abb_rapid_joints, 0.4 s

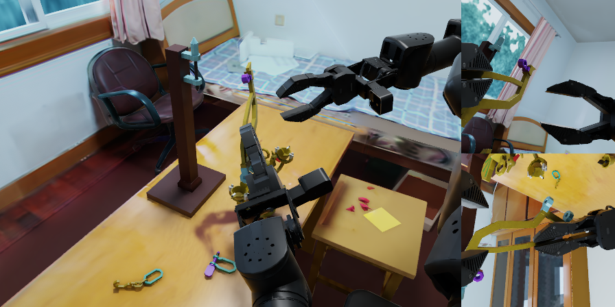R joints -81 -88 82 -148 4 12 15, 432 -66 362, 65 72 -26, 17 20 97, 58. L joints -43 79 -61 -137 2 3 24, 445 73 359, 70 -67 24, -13 -45 -88, 10. Camera 149 592 760, 43 -66 -61, -84 -55 0
T_ROB_R: MoveAbsJ [-81.1,-87.6,82.4,-147.9,3.7,12.4,15.0], vmax, fine, tool0;
T_ROB_R: g_MoveTo 58.4;
T_ROB_L: MoveAbsJ [-43.5,79.4,-60.8,-137.2,2.0,2.8,23.7], vmax, fine, tool0;
T_ROB_L: g_MoveTo 10.2;

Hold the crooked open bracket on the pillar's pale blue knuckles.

T_ROB_L: MoveAbsJ [-45.4,75.5,-60.3,-137.5,-0.5,5.1,20.2], vmax, fine, tool0;
T_ROB_L: g_MoveTo 0.0;
